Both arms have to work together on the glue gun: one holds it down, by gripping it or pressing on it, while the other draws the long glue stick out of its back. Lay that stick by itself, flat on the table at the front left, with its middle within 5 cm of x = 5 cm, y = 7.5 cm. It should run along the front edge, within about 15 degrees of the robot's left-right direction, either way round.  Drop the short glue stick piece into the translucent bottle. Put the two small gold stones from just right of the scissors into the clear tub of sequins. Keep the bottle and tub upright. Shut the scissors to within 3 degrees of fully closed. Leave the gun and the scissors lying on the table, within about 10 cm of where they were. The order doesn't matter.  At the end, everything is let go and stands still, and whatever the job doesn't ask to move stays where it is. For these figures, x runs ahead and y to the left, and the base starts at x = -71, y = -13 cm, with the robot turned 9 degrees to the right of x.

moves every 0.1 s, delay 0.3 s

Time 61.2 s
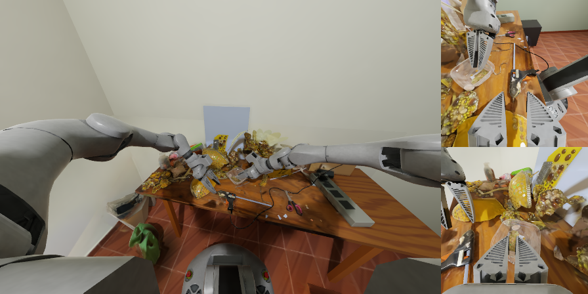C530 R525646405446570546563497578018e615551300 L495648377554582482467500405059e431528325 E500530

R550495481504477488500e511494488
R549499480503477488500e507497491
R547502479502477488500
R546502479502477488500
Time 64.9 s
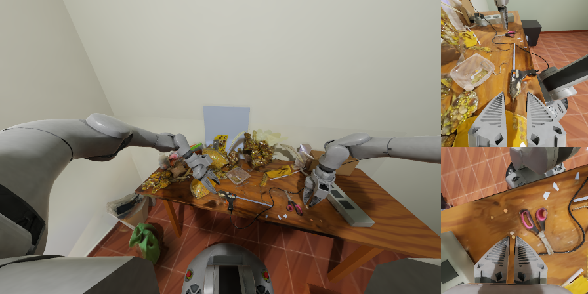C530 R615659357495600500416496553015e628541284 L495648377554582481467500405059e431528325 E500530

R499502501
hold
hold
hold
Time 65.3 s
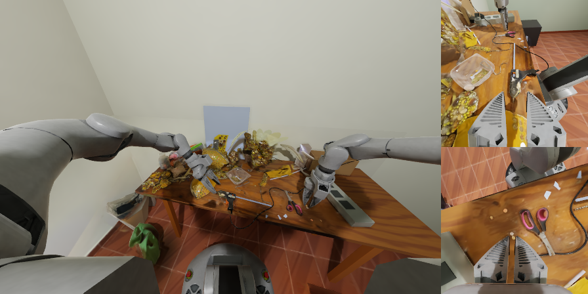C530 R615660357495600500416496553015e628542284 L495648377554582481467500405059e431528325 E500530

hold
R499501500500500501492
R499501500500500501492
R499499500
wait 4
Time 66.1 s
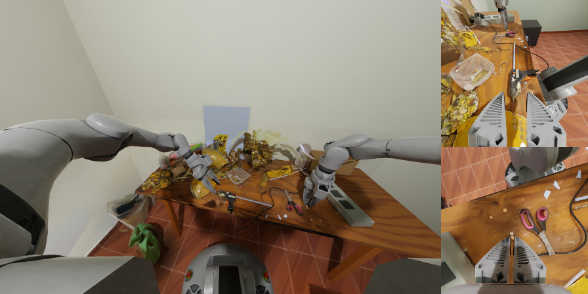C530 R615660357495600500416495554008e628542285 L495648377554582481467500405059e431528325 E500530

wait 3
R500492500
R500484500
R493470504500503501500
R487459508500505503500
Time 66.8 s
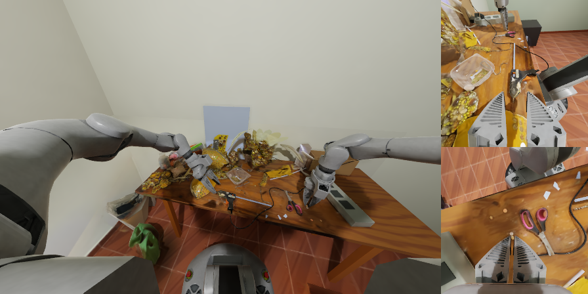C530 R615660357494600500416495553008e628541284 L495648377554582481467500405059e431528325 E500530

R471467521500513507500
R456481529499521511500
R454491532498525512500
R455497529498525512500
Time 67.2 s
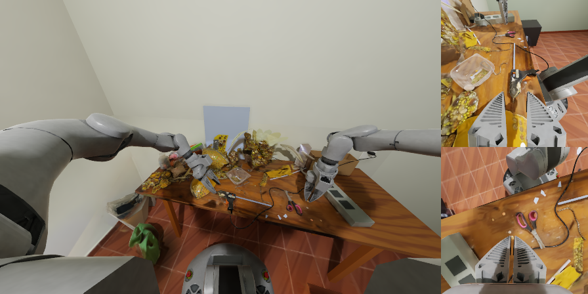C530 R610648358490600499420493559008e628539284 L495648377554582481467500405059e431528325 E500530

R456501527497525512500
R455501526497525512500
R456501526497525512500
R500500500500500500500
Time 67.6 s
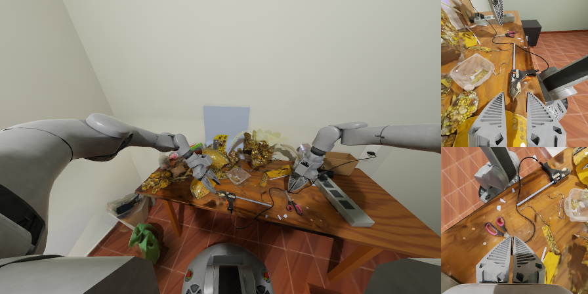C530 R590643370472596503447482583003e626538290 L495648377554582481467500405059e431528325 E500530

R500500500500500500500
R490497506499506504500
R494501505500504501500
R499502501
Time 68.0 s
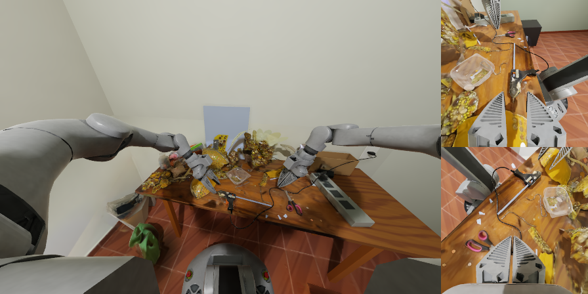C530 R580643376464593507465480591003e624540292 L495648377554582481467500405059e431528325 E500530

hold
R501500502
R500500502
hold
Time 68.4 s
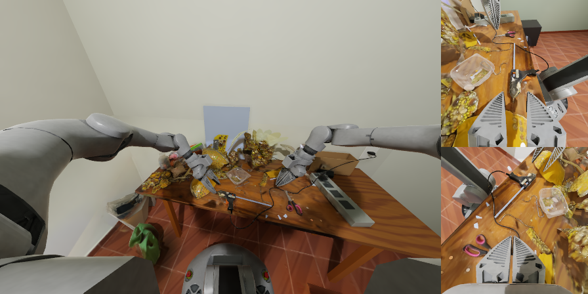C530 R577642377461592508470479593003e624540292 L495648377554582481467500405059e431528325 E500530

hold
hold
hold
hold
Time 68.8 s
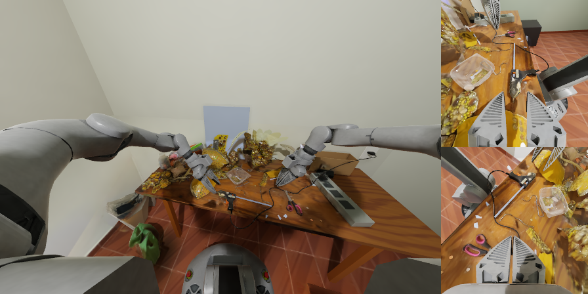C530 R578642378462592508470479593003e625540292 L495648377554582481467500405059e431528325 E500530

R507502498499500497512
R514504495499500494512
R525506488498500490507
R536509483497500486500
R540511482497500484500
R540512482497501483500
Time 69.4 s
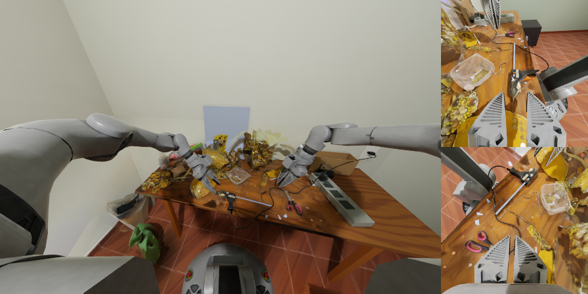C530 R582643377467594508469481593013e625539291 L495648377554582481467500405059e431528325 E500530

R529518486498501487500
R519523490498500492500
R510524493498500496500e497499506
R505521495e497499506
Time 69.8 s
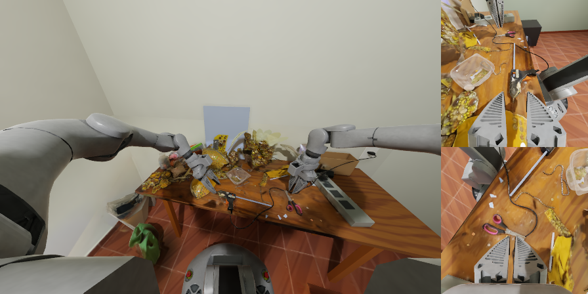C530 R598648370489599505466492594013e626537289 L495648377554582481467500405059e431528325 E500530

R501507503
R500502501
R500502497
R501503497
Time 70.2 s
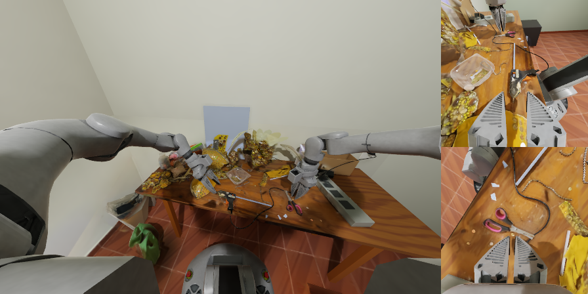C530 R602656368495600503466495594013e625538290 L495648377554582481467500405059e431528325 E500530

R501503497
R500502497
R500502498
R501502498
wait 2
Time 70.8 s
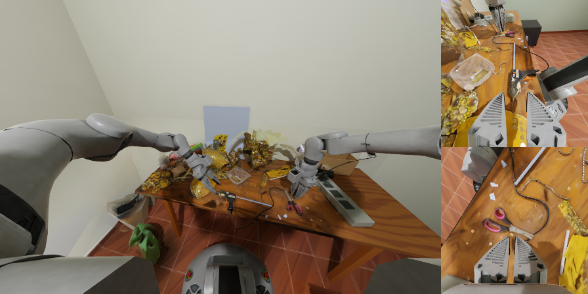C530 R602656368495600503466495594013e625538291 L495648377554582481467500405059e431528325 E500530

hold
R498504499
R496508498
R497509498
R497508498
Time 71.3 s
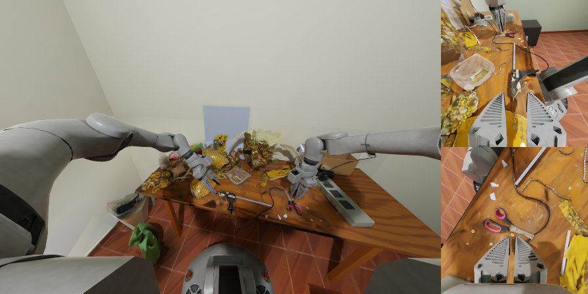C530 R602657368495600503466495594013e625538291 L495648377554582481467500405059e431528325 E500530

R499505499
R499503500
R500502501
hold
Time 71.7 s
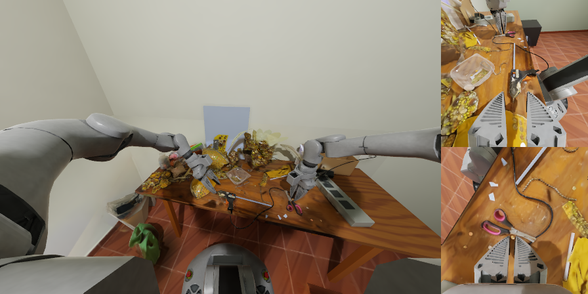C530 R601660367495600503466495594013e625539291 L495648377554582481467500405059e431528325 E500530

hold
Re500495502
Re500495502
hold
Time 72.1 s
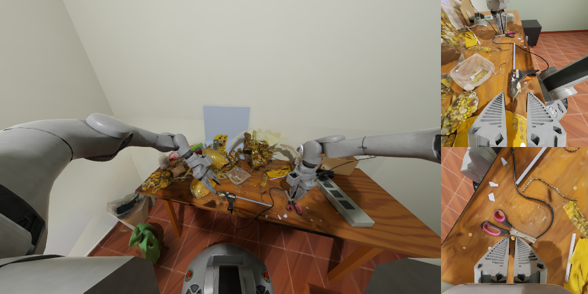C530 R601660367495600503466496594013e625539291 L495648377554582481467500405059e431528325 E500530

hold
hold
R500501501
R500502501
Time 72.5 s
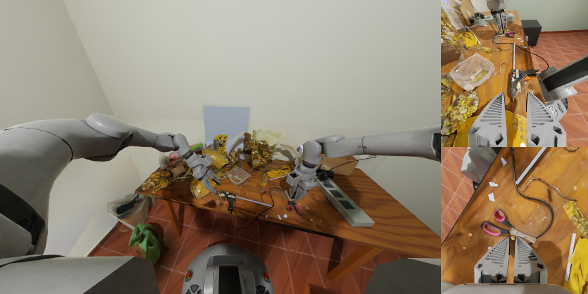C530 R601660367495600503466496594013e625538292 L495648377554582482467500405059e431528325 E500530

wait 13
R501502500501500499494
R501502500501500499494
hold
R502501500
hold
hold
hold
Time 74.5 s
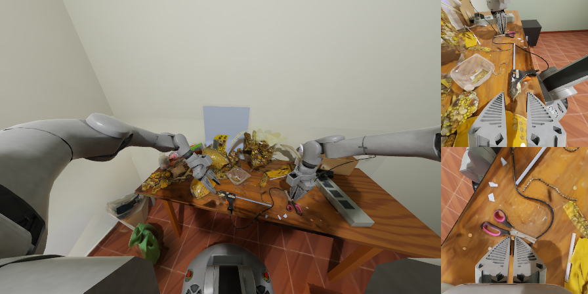C530 R601660367495600503467495594008e625538291 L495648377554582482467500405059e431528325 E500530

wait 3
R501492500
R501484500
R496470505500502501500
R491461508501503503500
R471465520503510509500
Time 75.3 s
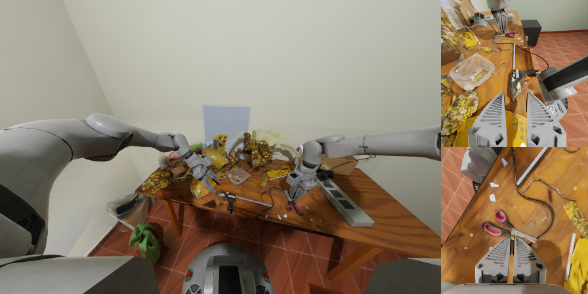C530 R601659367495600503466495594008e625537291 L495648377554582482467500405059e431528325 E500530

R456475527503516513500
R450487530503518515500
R449495529502520515500
R449499528502520516500
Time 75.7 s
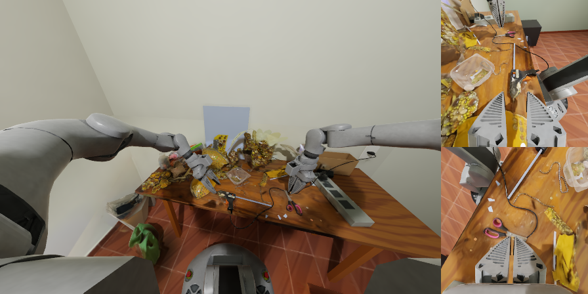C530 R592646371487599505477492597008e626534290 L495648377554582481467500405059e431528325 E500530

R449499528502520516500
R450500527502521516500
R449500527502521516500
R448501525501519516500
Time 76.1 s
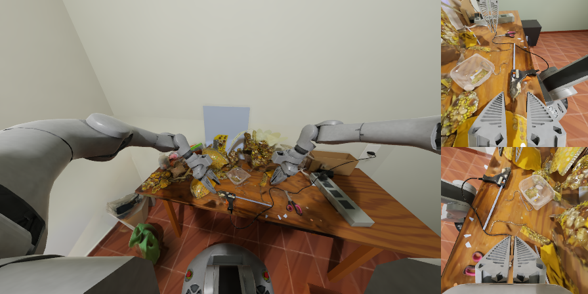C530 R569642384466593516508486599008e623536295 L495648377554582481467500405059e431528325 E500530

R447501525501519516500
R451502523501518514500
R454503520501516513500e491525503
R461510515501511510500e489527503
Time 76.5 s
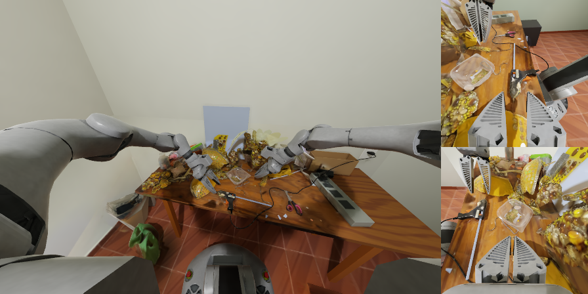C530 R550640396453583530538488592008e621541297 L495648377554582481467500405059e431528325 E500530

R471524506499508507500
R479528507500505505500
R483528508501502503500
R489524505
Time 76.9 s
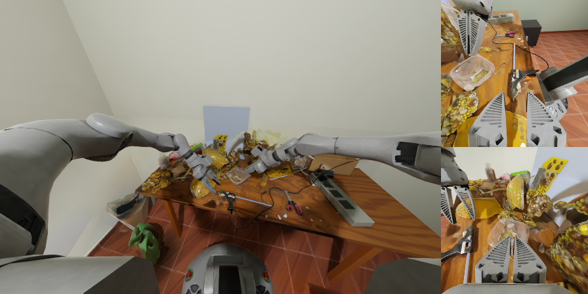C530 R533640407447572545560494580008e617550299 L495648377554582481467500405059e431528325 E500530

R493518504
R496509503
R497503500
hold
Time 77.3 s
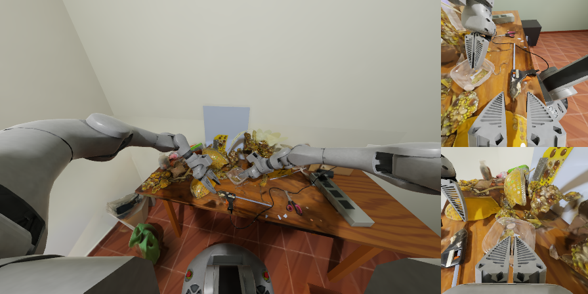C530 R527651409446570547564498577008e612557301 L495648377554582481467500405059e431528325 E500530

hold
hold
R499500500500500500512
R499500500500500500512
R499500500500500500508
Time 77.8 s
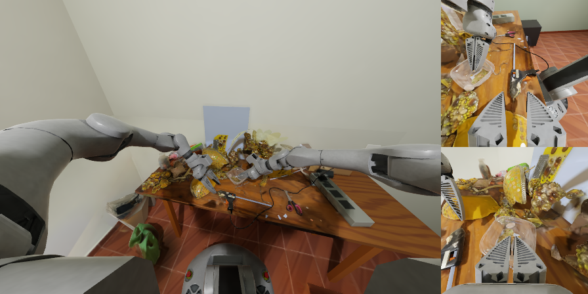C530 R526653410446570547564497577008e611558301 L495648377554582481467500405059e431528325 E500530

hold
hold
hold
hold
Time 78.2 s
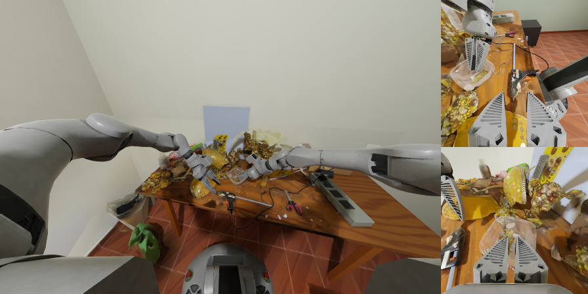C530 R526653410446570547564497577018e611558301 L495648377554582481467500405059e431528325 E500530

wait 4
R501492500 L504506501
R502485499 L509512501
R507471494500499500500 L513516499
R510461488500497500500 L514517498
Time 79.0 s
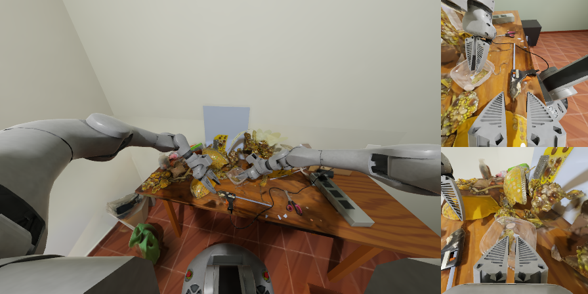C530 R526653410446570547564497577019e612558301 L495649377554582482467500405059e431528326 E500530

R513470469500493499500 L512514497
R516484453500489498500 L509511498
R518498442498486497500 L507508499
R518500443499486498500 L506507499
